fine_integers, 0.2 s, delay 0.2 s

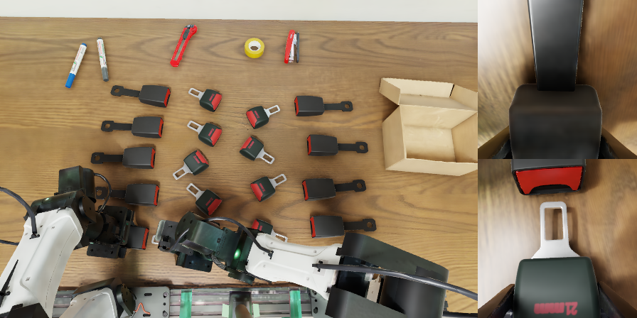R 126 131 20, 11 61 -79, 98 -18 0, 50. L 142 248 21, -4 -23 -97, 99 -13 -1, 49. Camera 60 28 788, 33 -4 -94, -2 -100 3
12622,13126,2019,-20214,-16783,-6936,5025,14196,24805,2085,22381,19688,-2731,4930

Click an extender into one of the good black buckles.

12680,14346,2294,-19936,-16844,-7074,757,14196,24805,2086,22380,19688,-2730,635
